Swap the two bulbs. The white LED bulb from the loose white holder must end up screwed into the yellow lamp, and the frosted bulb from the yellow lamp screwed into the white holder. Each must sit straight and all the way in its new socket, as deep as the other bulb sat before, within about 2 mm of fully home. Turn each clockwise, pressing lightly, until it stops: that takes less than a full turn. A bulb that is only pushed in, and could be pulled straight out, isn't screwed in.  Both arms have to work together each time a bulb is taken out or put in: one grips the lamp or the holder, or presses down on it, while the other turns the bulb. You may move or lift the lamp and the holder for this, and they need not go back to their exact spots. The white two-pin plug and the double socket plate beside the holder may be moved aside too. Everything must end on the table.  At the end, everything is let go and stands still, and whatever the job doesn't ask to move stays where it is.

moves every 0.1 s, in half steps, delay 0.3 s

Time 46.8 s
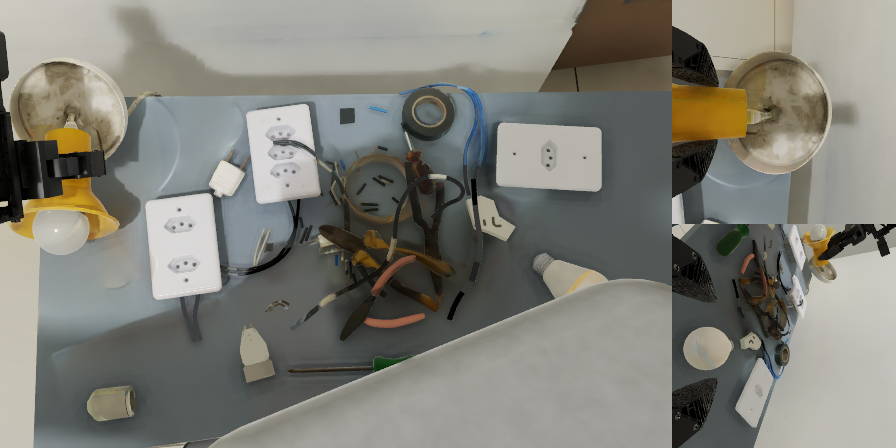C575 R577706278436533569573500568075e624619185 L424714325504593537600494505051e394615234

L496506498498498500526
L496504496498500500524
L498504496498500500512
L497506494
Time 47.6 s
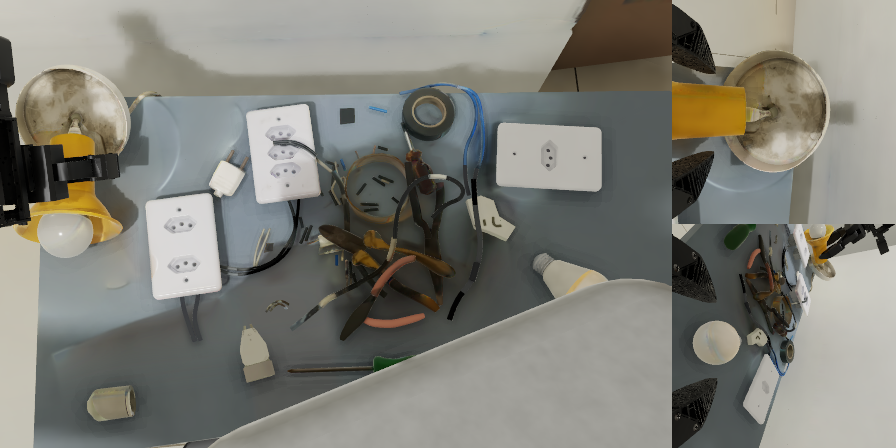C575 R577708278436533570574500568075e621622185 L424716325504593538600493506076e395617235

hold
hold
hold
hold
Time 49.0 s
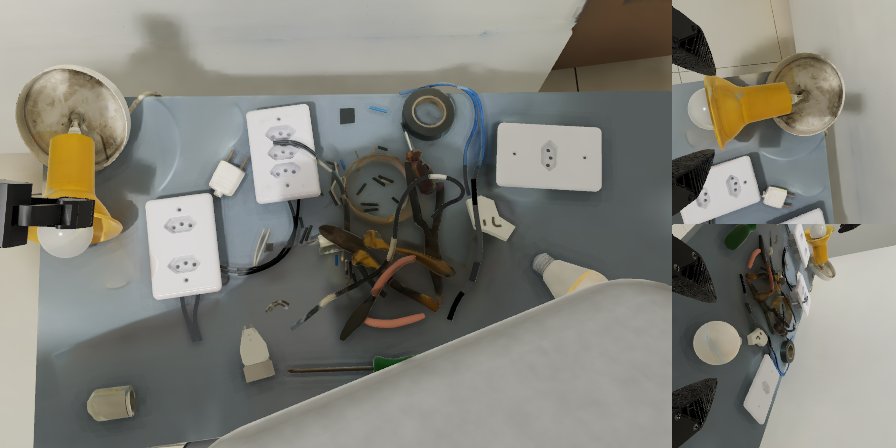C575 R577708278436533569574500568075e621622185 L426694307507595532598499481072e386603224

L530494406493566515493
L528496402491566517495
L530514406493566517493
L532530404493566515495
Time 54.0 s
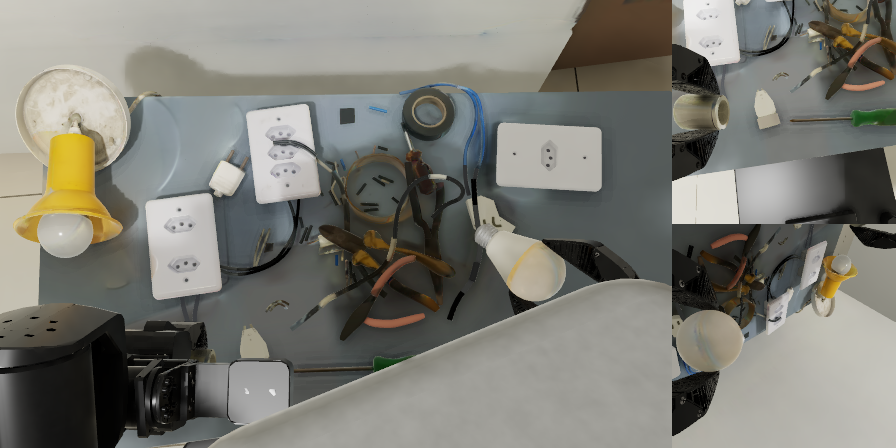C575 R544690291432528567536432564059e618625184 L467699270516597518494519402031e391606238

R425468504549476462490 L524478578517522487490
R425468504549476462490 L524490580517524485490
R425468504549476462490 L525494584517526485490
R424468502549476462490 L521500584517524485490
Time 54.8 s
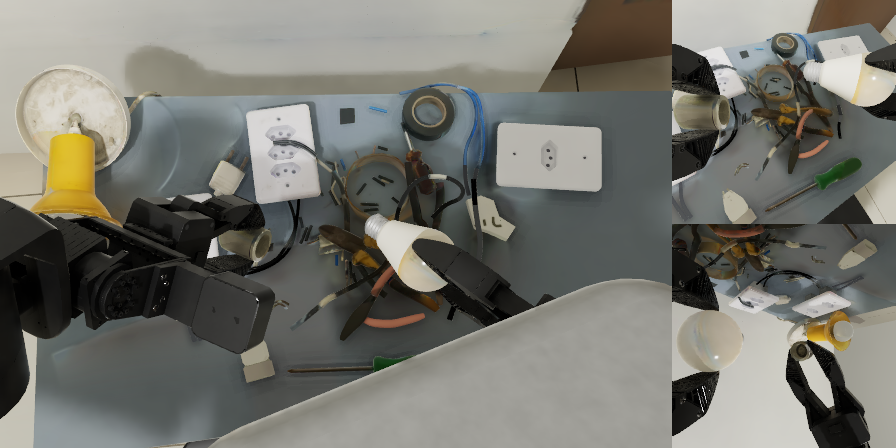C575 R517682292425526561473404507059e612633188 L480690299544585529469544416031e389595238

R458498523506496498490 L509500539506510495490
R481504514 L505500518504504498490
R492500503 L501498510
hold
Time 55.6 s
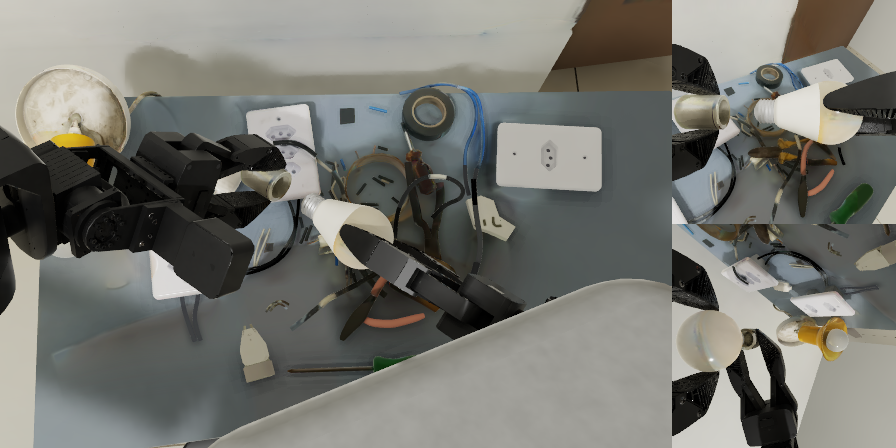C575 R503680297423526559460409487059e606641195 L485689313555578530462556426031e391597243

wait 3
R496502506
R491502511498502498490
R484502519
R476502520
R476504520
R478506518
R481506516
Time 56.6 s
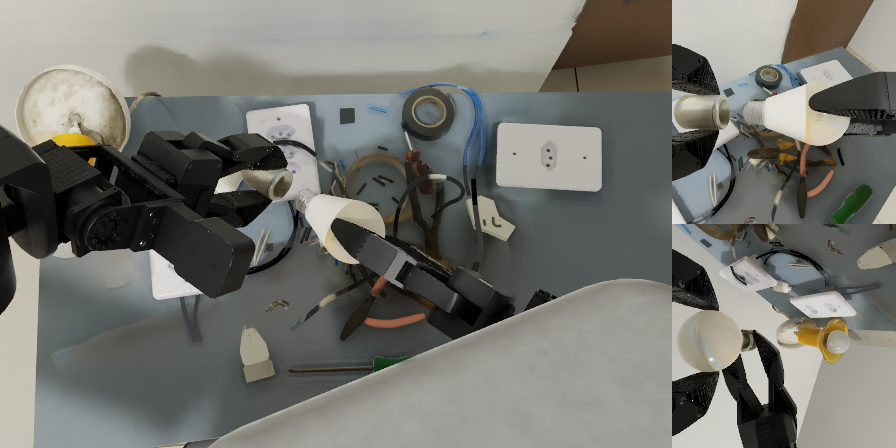C575 R500681299424527559459409489059e604643196 L485689313555578530462556426031e391597243

R483506515
R485504513
R487504511
R493502507
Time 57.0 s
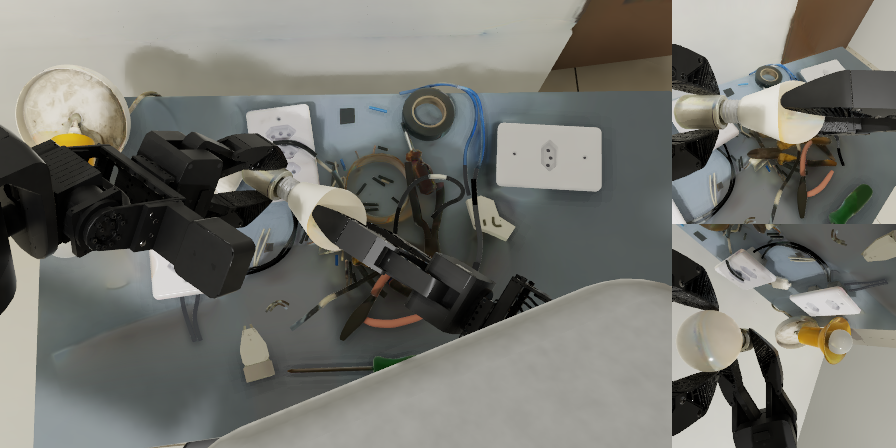C575 R496682302424527559459409489059e600646199 L485689313555578530462556426031e391597243

R500500504
hold
hold
hold
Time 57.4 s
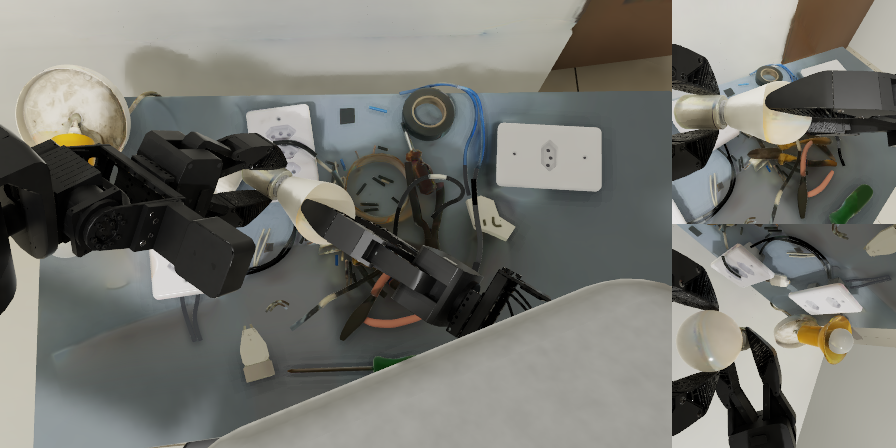C575 R495683304424527559459409489059e599647201 L485689313555578530462556426031e391597243

R500500502
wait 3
R498502504
R498502504
R498502504492502505490
R500502502485504511490
R502500502470510524490
R502500500457516533490
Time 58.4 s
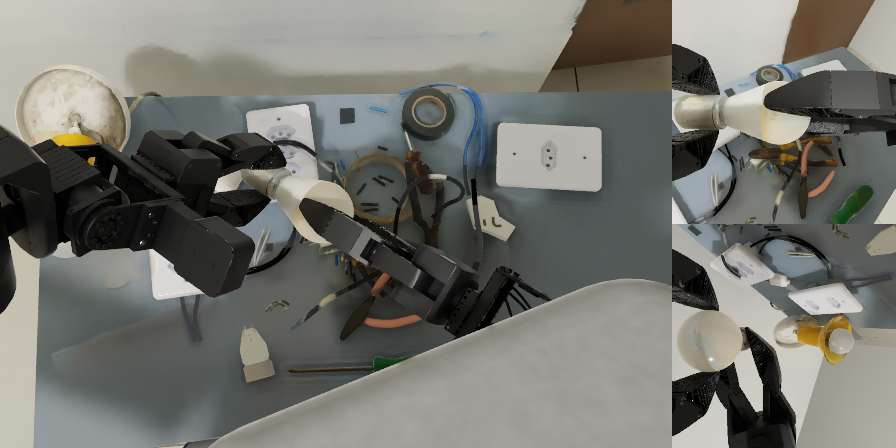C575 R494683304424527559460409490059e598648201 L485689313555578530462556426031e391597243

R502500500453518536490
R500502500453518536490e487502489
R500502502453516536490e492500495
R498502500453516536490
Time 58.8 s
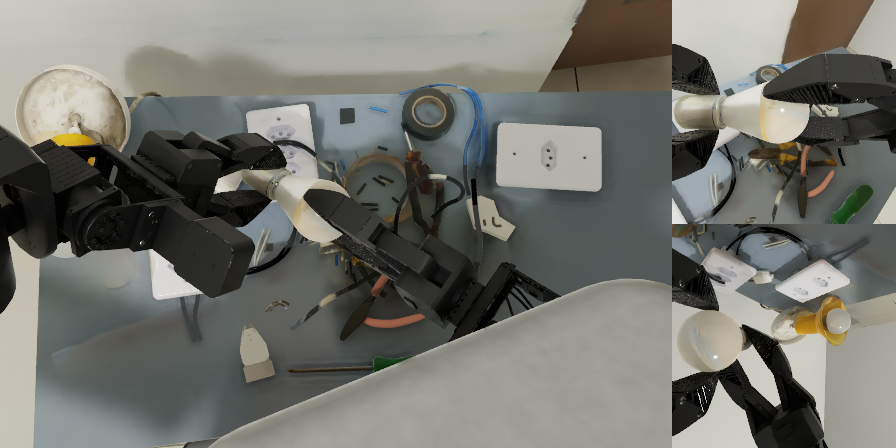C575 R494683304424527559477404515059e595648199 L485689313555578530462556426031e391597243

R498502500453516536490
R498502500453518536490e491500489
R498502500453518536490e500498496
R498500498453516536490
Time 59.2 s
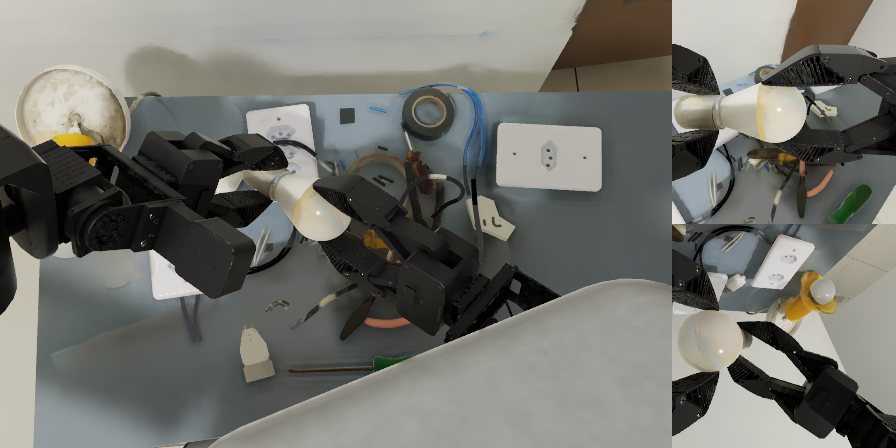C575 R494683304423527558506413548059e591649197 L485689313555578530462556426031e391597243

R498500498457514533490
R496500500464512529490e496500498
R496500500464512527490e510500505
R496498500464512527490
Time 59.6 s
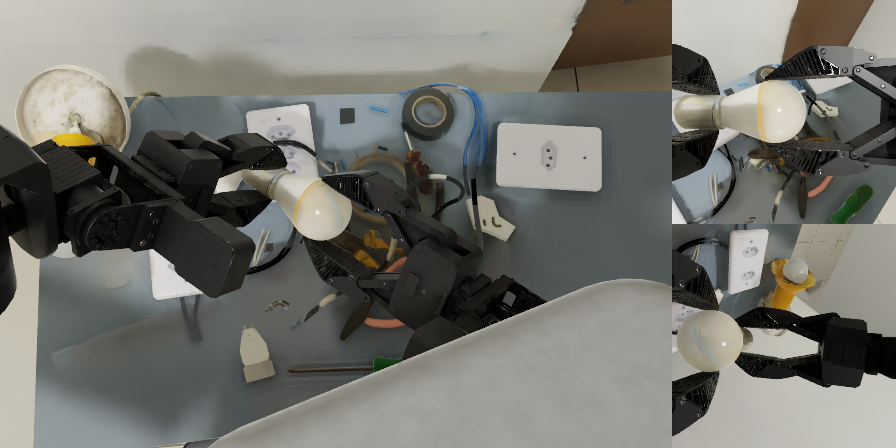C575 R494683305423527558536443574059e589649195 L485689313555578530462555426031e391597243

R496498500464512527490
R496498500464514529490e498500498
R500500500500500500490 L504500498
R500500500500500500490 L504500498
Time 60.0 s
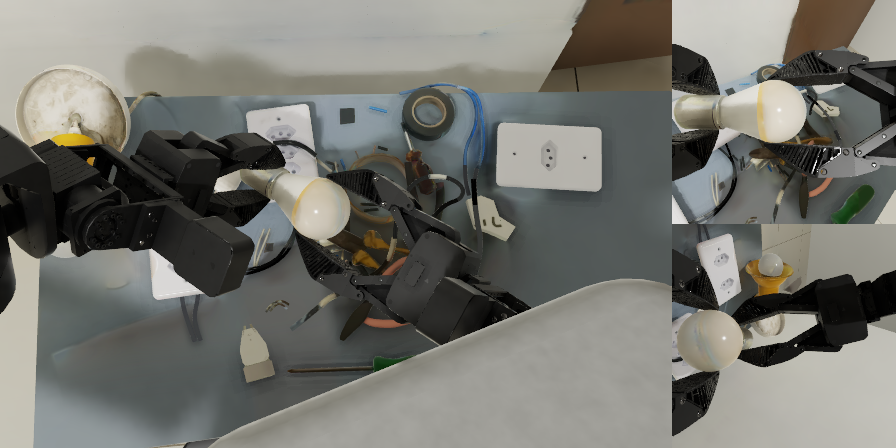C575 R493684305423527558550468581059e588649194 L484689313555578530462555426031e391597243

R500500500491504507490
R498500500494504505490
L502500496
Re487500491 L502500496
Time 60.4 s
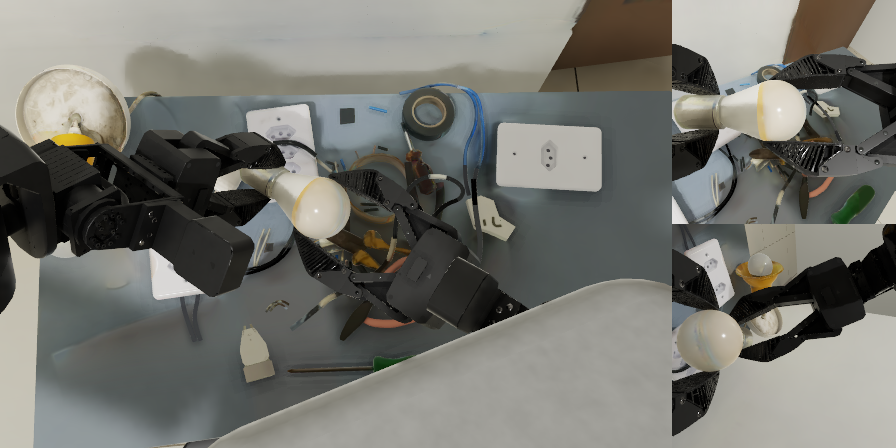C575 R493684305423527558555479581059e589649195 L484689313555578530462556426031e391597243

R502498496498500502490 L502500496
R506498495496502504490e527496508 L504500496
R509498493492502505490e539494513 L502500498
R509496493492502505490
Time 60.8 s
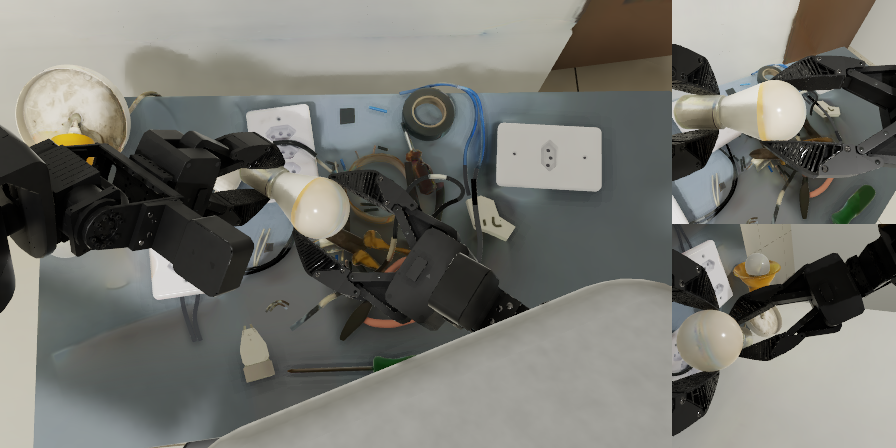C575 R493684305424527558555482581059e588649194 L484689313555578530462556426031e391597243

R504496496496502506490 L496500504
Re508498501 L494500505
L493502507
L494502505
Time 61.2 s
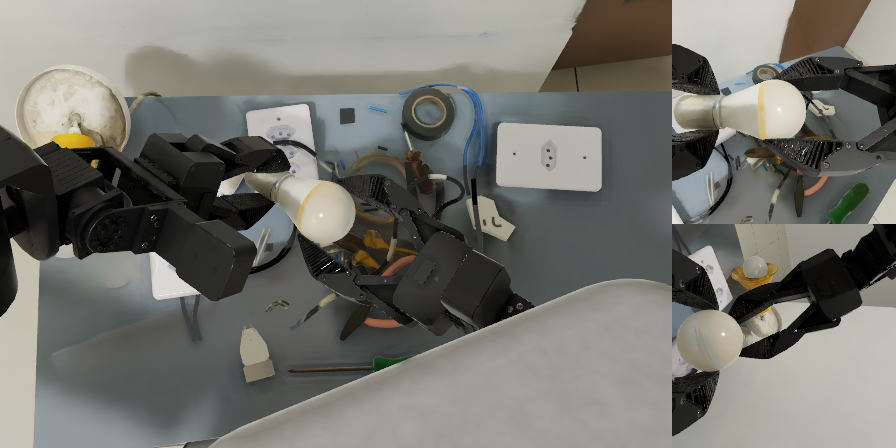C575 R495683304423528558557487581059e591648194 L486689312556578529461555426031e392597243

L494502505
L494500505
L494502503
L494502503
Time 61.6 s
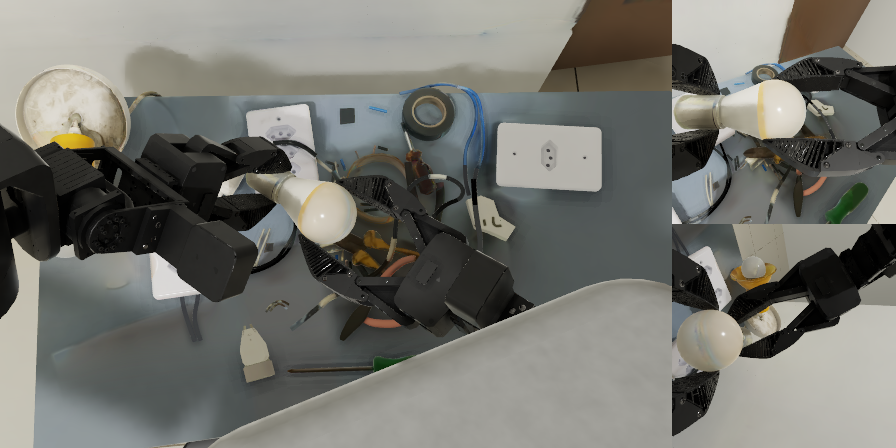C575 R495683303423527558557488581059e592648195 L486689312556578529461556426031e392597243

R498500502500500500517 L496502504
R498500502500500500517 L496500504
R498500502500500500515 L496500504
R498502502500500500507e509500509 L506498495
R515496489e528488498 L508498495
R534492473 L506498497
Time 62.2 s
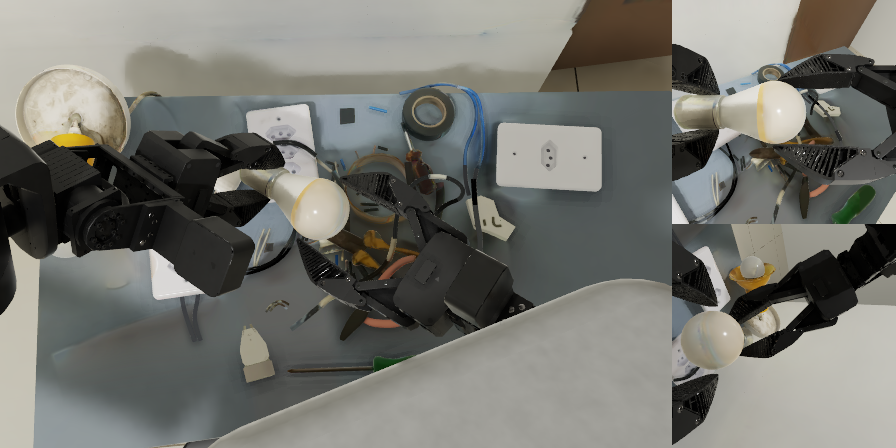C575 R495683304423527558557488581073e593647195 L484690313555578530462555426031e391597243

R566480449 L488500481496494502490
R588474433 L471502464492488503490
R583480437 L441508435483476507490
R566486449 L419510413477468510490
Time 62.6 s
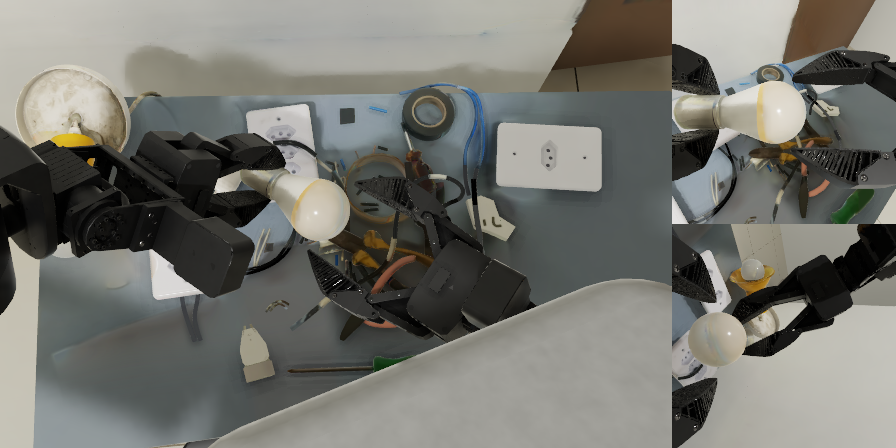C575 R501680299423526558557488581075e599643191 L484689312554578530463555425031e390597240

R536494473 L412510398475466512490
R513502489 L412508398475466512490
L414518401475466512490
L415528405477466512490
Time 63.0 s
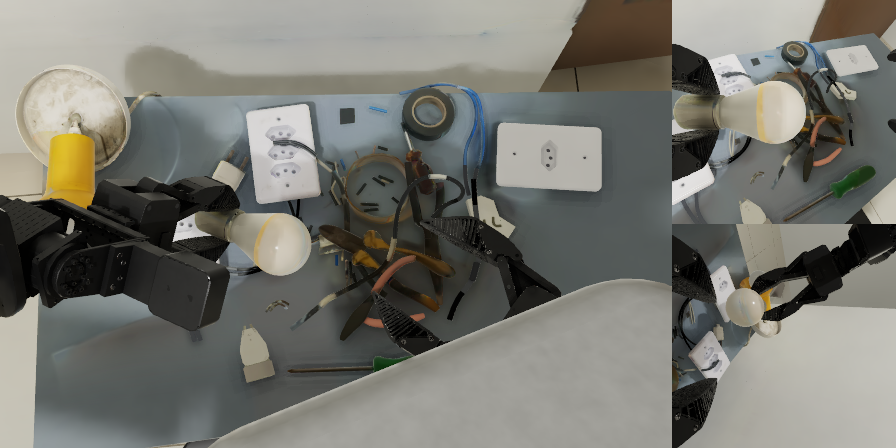C575 R514676289423526558557488581075e608633183 L469691297542586529476541412031e385594229

L419550405477466510490e491500437
L423564407477468510490
L427572416479470510490
L432574424481472510490
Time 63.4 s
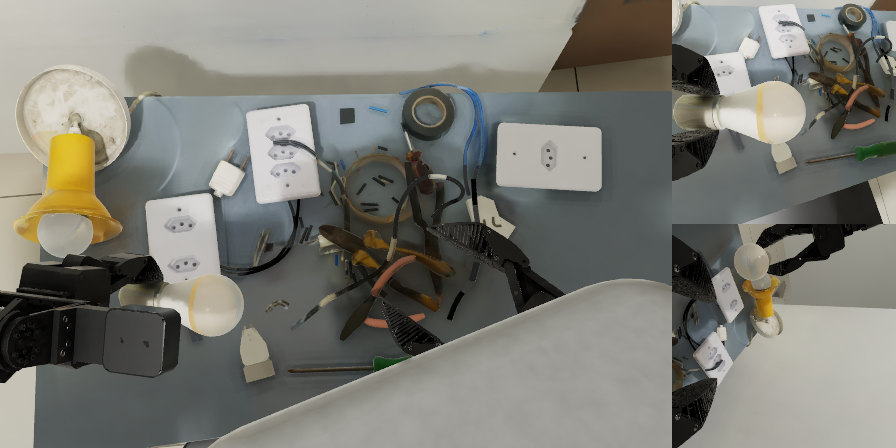C575 R514676289423526558557489581075e609632182 L451697279528593523496525403031e382592215

L450584444485482507490
L473588466492490503490
L489576483
L495562488
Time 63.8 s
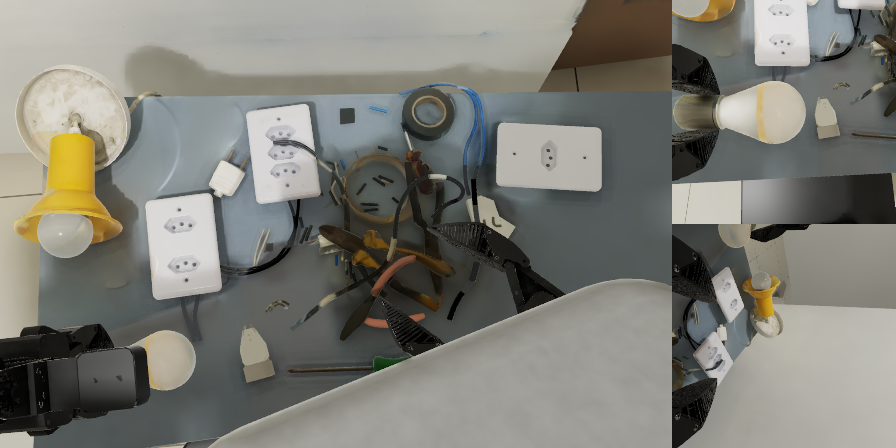C575 R514676289423527558557488581075e609632182 L438712265518597516513514402031e382594212

L498538494
L498522494
L500510496498500500528
L500506496498500500528
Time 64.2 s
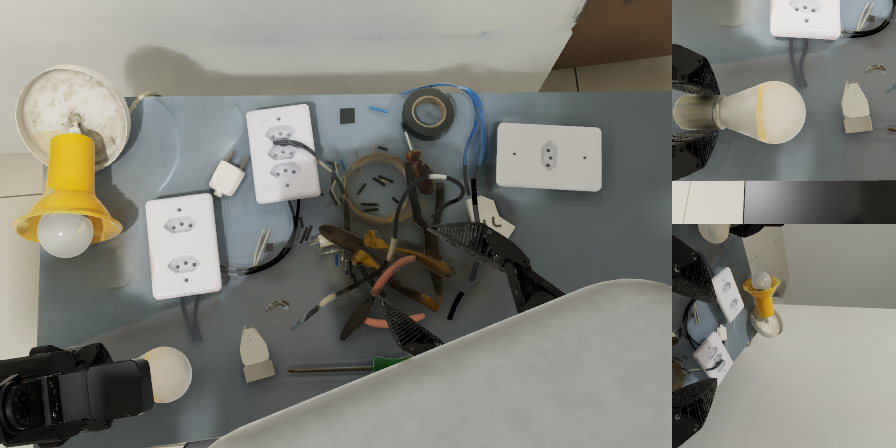C575 R514676289423527558557488581075e609632182 L437723264518597515514513402031e383598216

L500502496500500500525
L498502496500500500512e501506492
L498502494
hold
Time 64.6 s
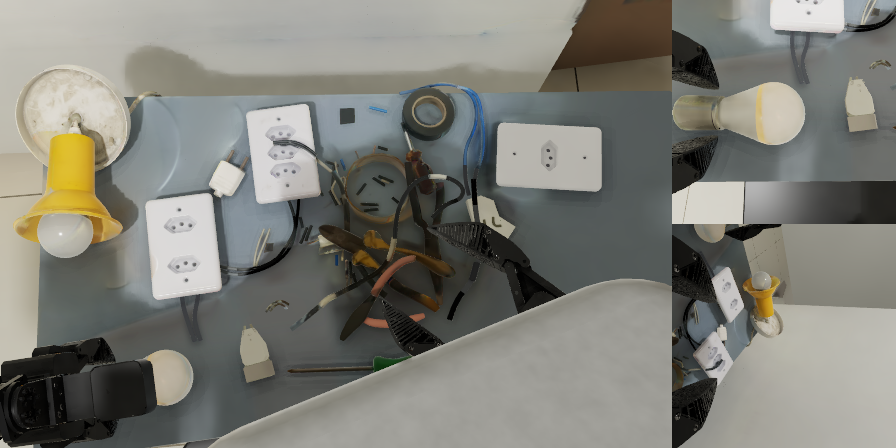C575 R514676289423527558557488581075e609632182 L437725264518597515514512402051e383599217

hold
hold
hold
hold
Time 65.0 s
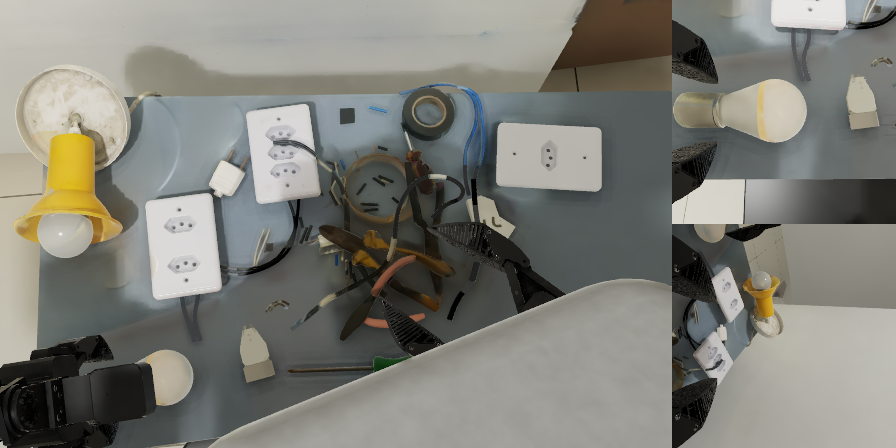C575 R514676289423527558557488581075e609632182 L437725263518597515514512402058e383599216

hold
hold
L500490502
L500482502
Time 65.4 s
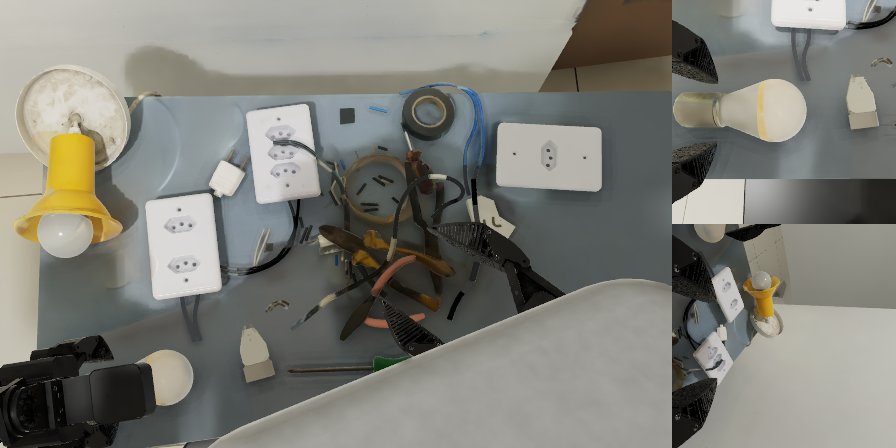C575 R514676289423527558557488581075e609632182 L437725263518597515514512402058e383599216

L500452504
L500428504
L502402506
L502388506
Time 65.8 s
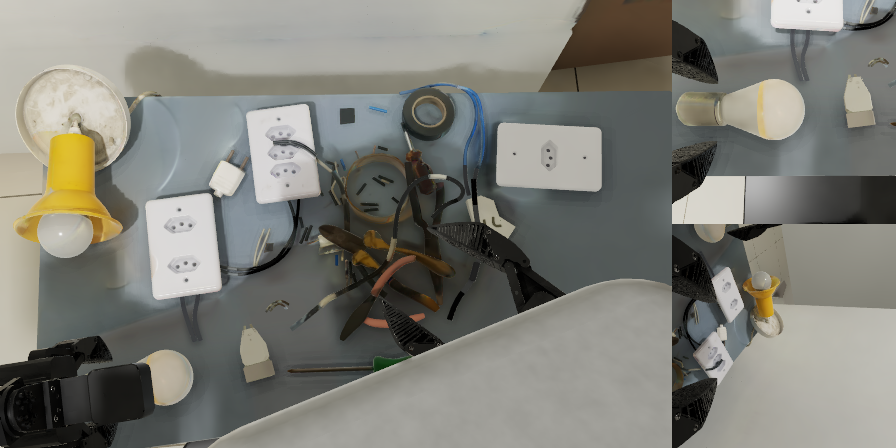C575 R514676289423527558557488581075e609632182 L437722262518597514514511402058e383598214

L501406510
L499432510
L498466506
L500488506
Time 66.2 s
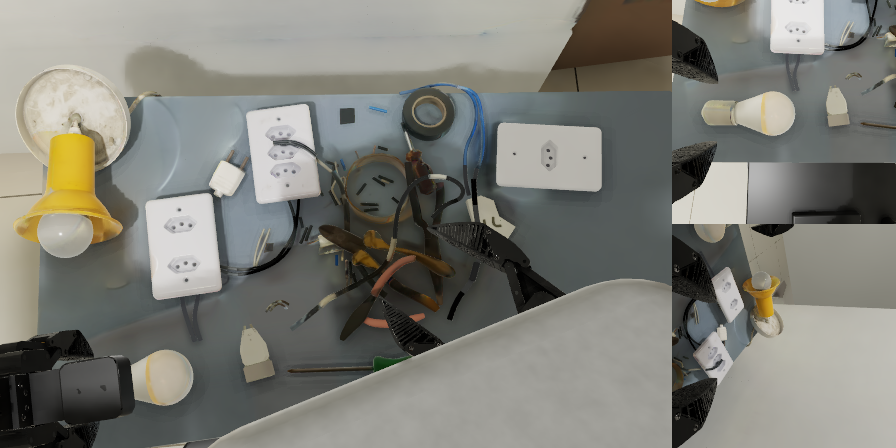C575 R514676289423527558557488581075e609632182 L437704262518597513514511402058e381590206

hold
hold
hold
hold
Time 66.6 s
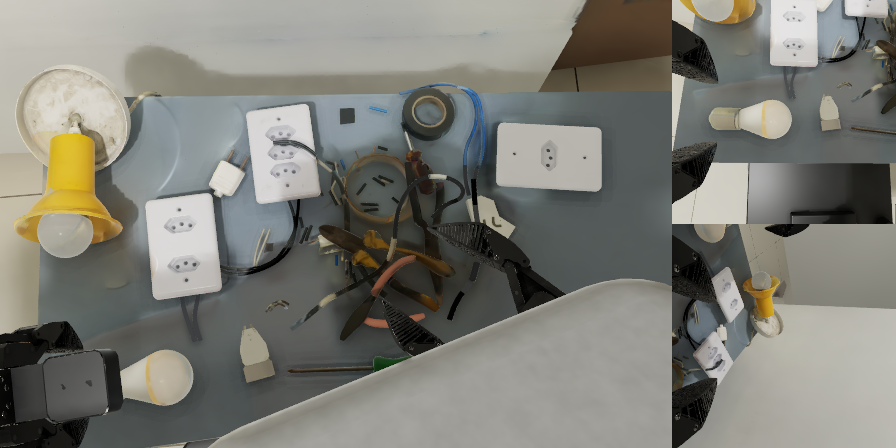C575 R514676289423527558557488581075e609632182 L437698263518597514514512402058e381587202

hold
hold
hold
hold
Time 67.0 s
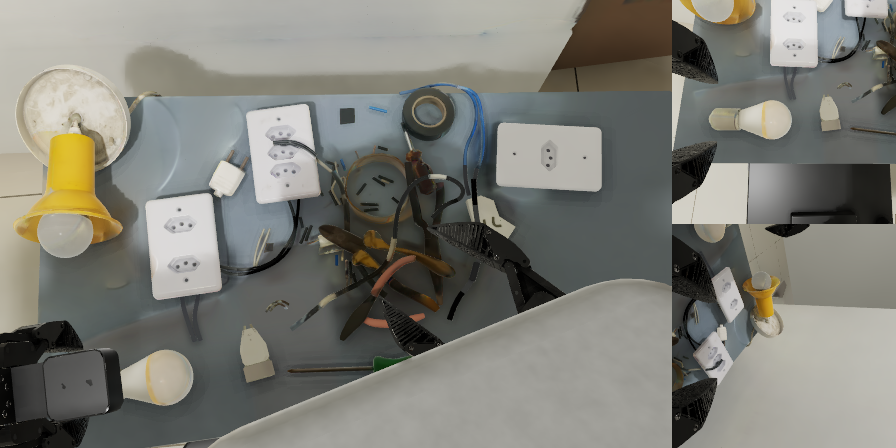C575 R514676289423527558557488581075e609632182 L437697263518597515514512402058e381587202

hold
hold
hold
hold
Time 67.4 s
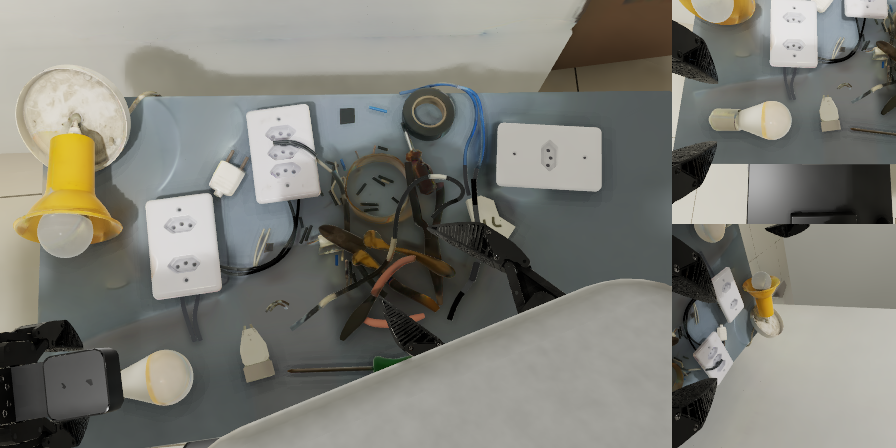C575 R514676289423527558557488581075e609632182 L437697263518597515514512402058e381587202

hold
hold
hold
hold
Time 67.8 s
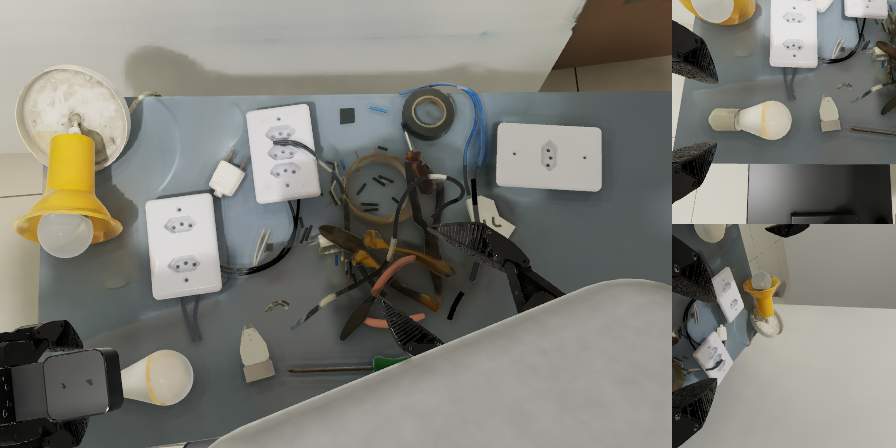C575 R514676289423527558557488581075e609632182 L437697263518597515514512402058e381587202

done
